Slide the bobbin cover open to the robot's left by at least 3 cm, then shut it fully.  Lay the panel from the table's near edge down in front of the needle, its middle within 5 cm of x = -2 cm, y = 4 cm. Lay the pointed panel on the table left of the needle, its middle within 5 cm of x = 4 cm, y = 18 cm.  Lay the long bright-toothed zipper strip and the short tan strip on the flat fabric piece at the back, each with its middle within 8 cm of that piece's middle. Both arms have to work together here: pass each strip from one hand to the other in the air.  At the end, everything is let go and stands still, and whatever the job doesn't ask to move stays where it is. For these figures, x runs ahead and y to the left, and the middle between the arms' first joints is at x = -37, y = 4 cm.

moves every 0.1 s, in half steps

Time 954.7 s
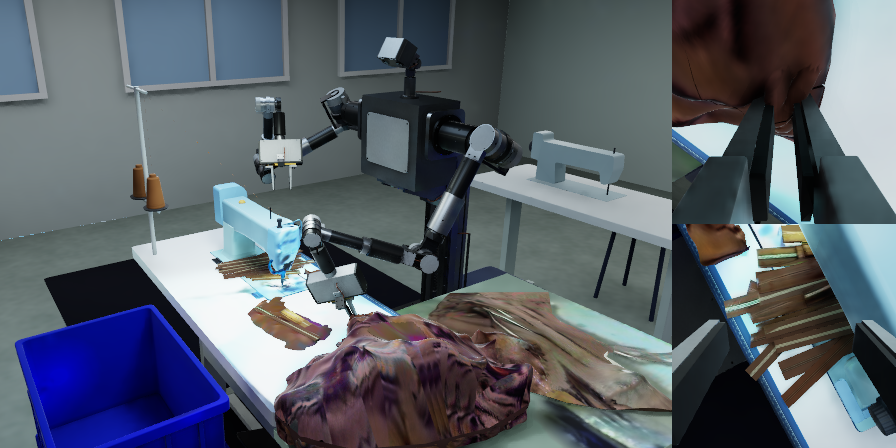C520 R458649751504592462401500490051e436655822 L517711635538590523408533522006e570671640

L500500500500500500495
L500500500500500500495
hold
L492480502
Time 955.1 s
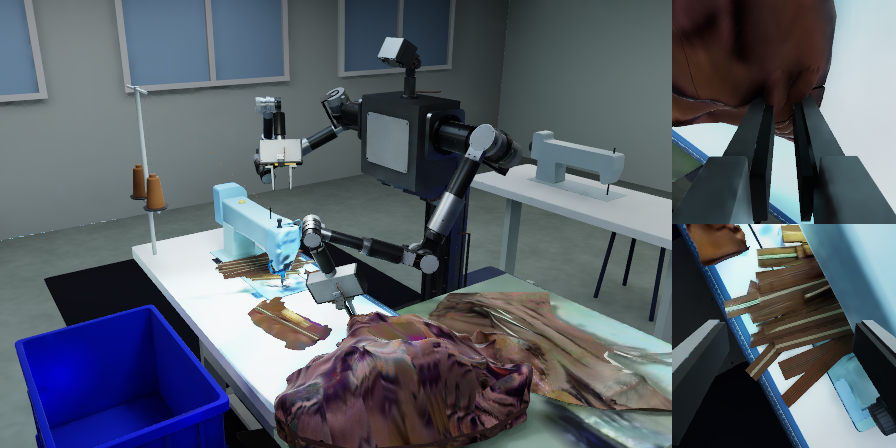C520 R458649751504592462401500490051e436655822 L518711634538589523408534522006e570670640

L482460505
L486474503
L494494501
hold
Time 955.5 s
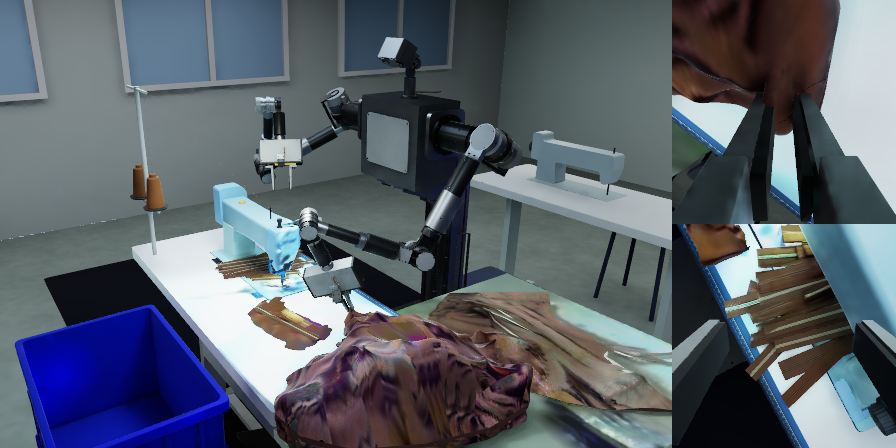C520 R458649751504592462401500490051e436655822 L515706635538590522408533522006e567668640

hold
hold
hold
hold
L482504524e489496509
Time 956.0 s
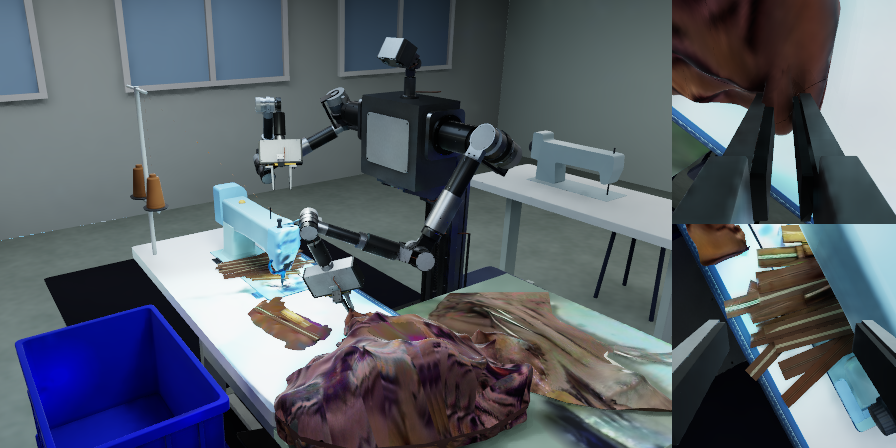C520 R458649751504592462401500490051e436655822 L515707636538590523408534522006e566668642

L440512582502496501495e461486536
L402514649503494499495e433474564
L392508683501494498495e421462577
L411498669498494499495e431460574
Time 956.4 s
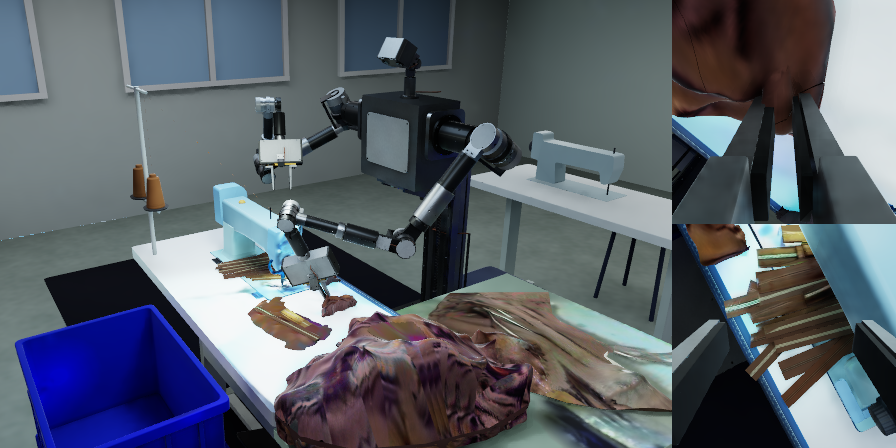C520 R458649751504592462401500490051e436655822 L496709667537589526407534516006e554663653

L446494616e455472552
L479496546e482488519
L497500508
hold
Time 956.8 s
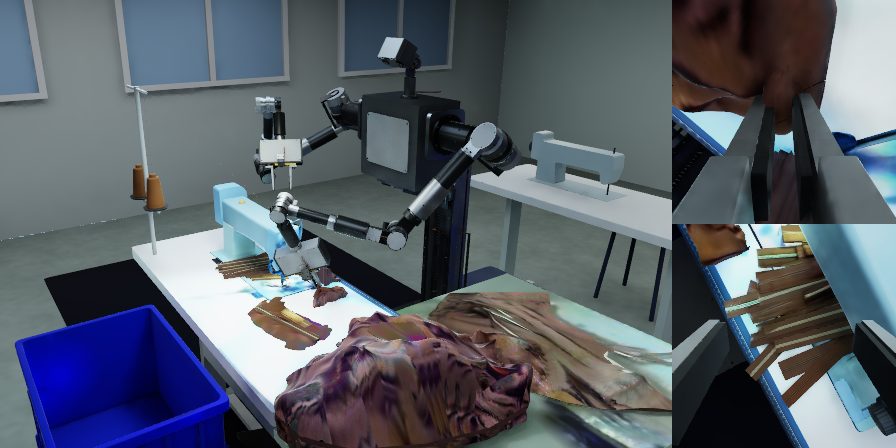C520 R458649751504592462401500490051e436655822 L491709677537589525407534516006e549660659

hold
hold
hold
hold
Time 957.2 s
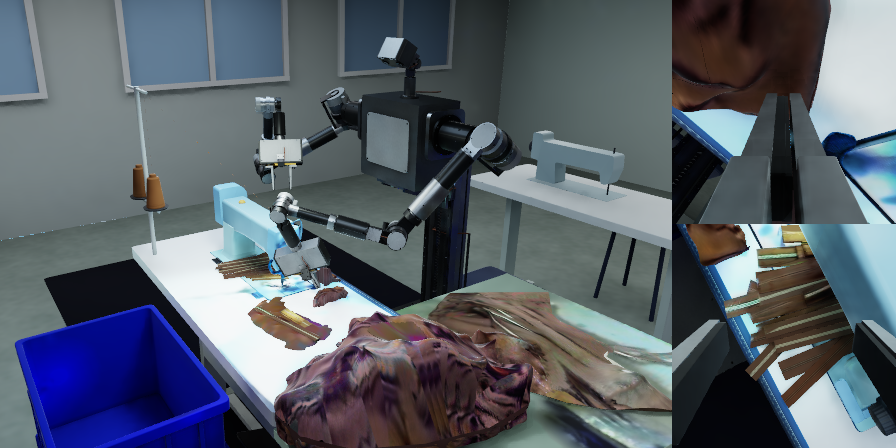C520 R458649751504592462401500490051e436655822 L491709677537589525407534516000e549660659

hold
hold
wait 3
L501452496499500502518
L503406492499502502518
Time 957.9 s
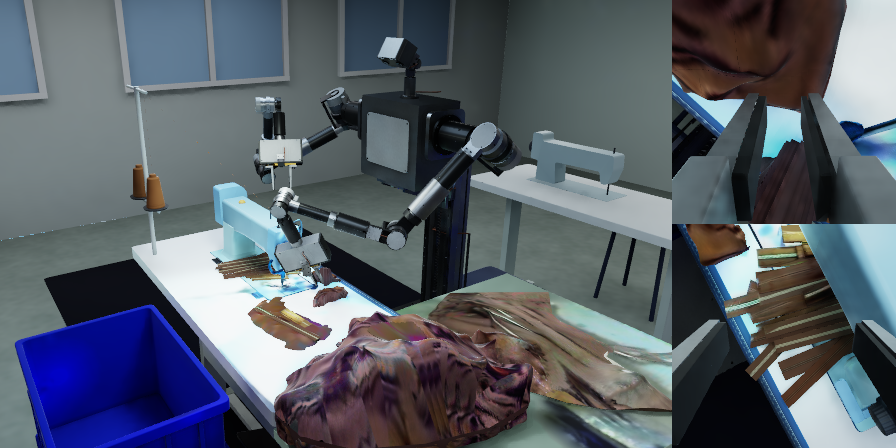C520 R458649751504592462401500490051e436655822 L492702676538589525408534516016e550659657

L513408466496510514505e506492451
L525420437490516525500e527506424
L535430420487518527540
L536432421487520527540
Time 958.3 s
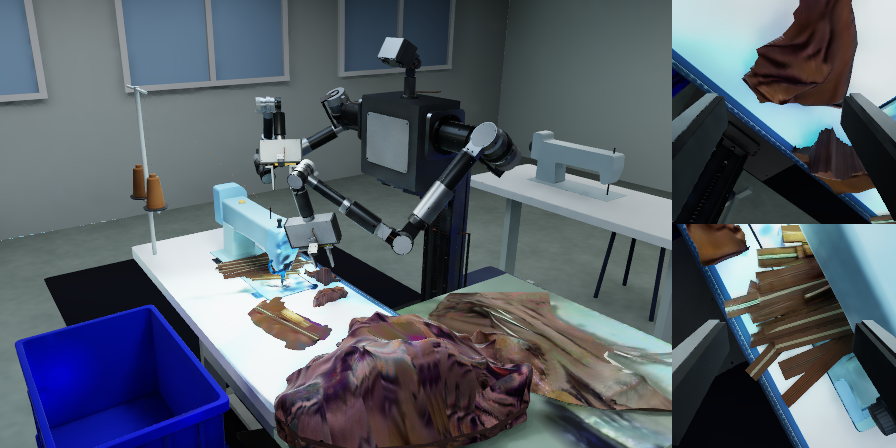C520 R458649751504592462401500490051e436655822 L497684663523596515405519526052e553659645

L535434422487520527536
L535434422488518528524e537492419
L536434421488518528505e540486416
L537432419487520527500
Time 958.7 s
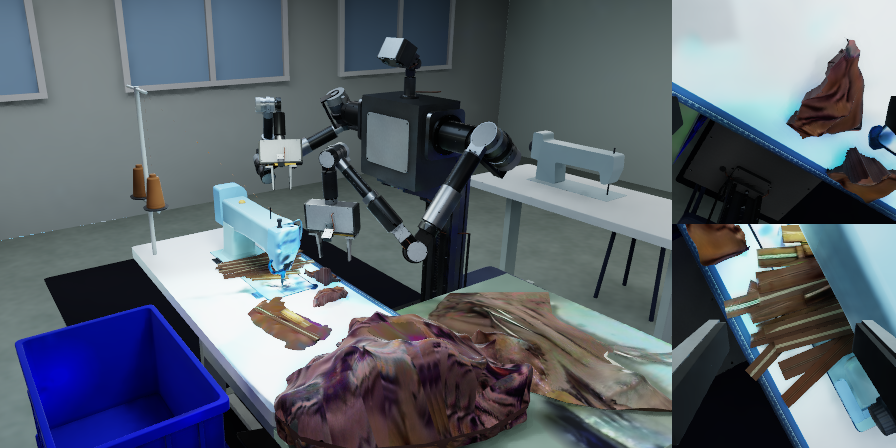C520 R458649751504592462401500490051e436655822 L505669647504600503408502539082e561658631

L520462456493510514500
L505492489
hold
hold
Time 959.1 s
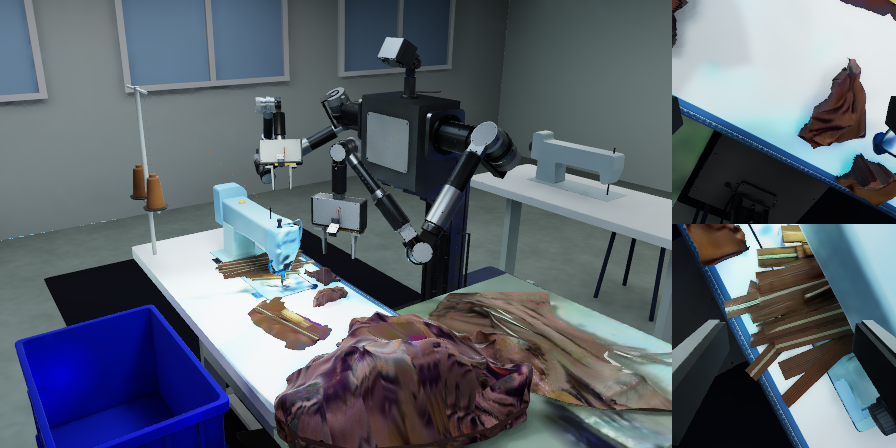C520 R458649751504592462401500490051e436655822 L507666642500600501409499541082e563657626

hold
hold
hold
hold
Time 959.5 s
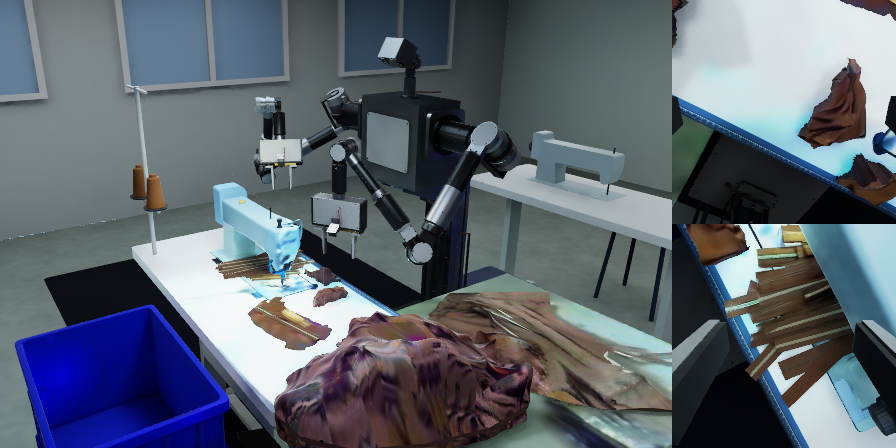C520 R458649751504592462401500490051e436655822 L507666642500600501409499541082e563657626

hold
hold
hold
hold
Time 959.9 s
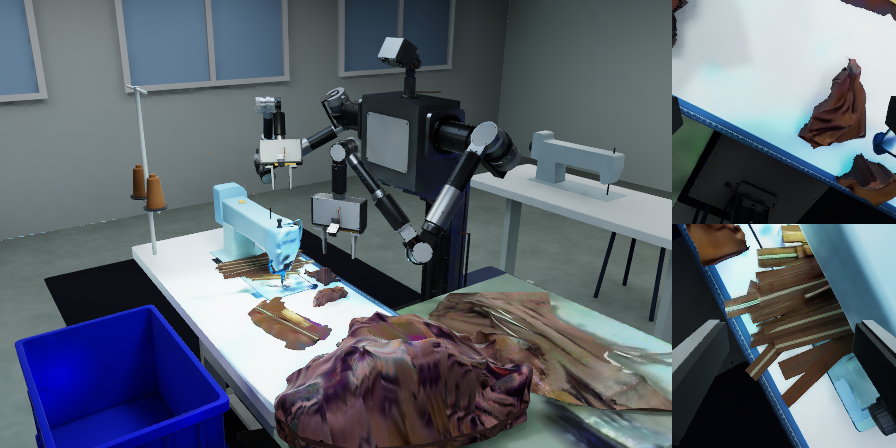C520 R458649751504592462401500490051e436655822 L507666643500600501409499541082e563657626

hold
hold
hold
hold
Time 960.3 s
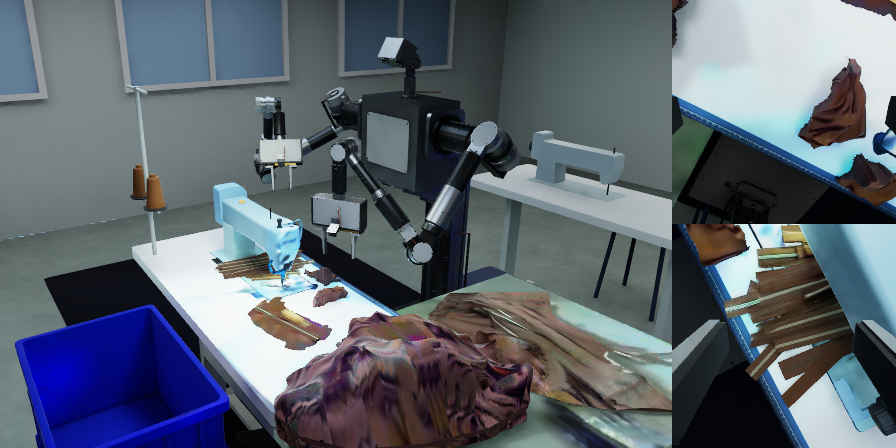C520 R458649751504592462401500490051e436655822 L507666643500600501409499541082e563657626

done
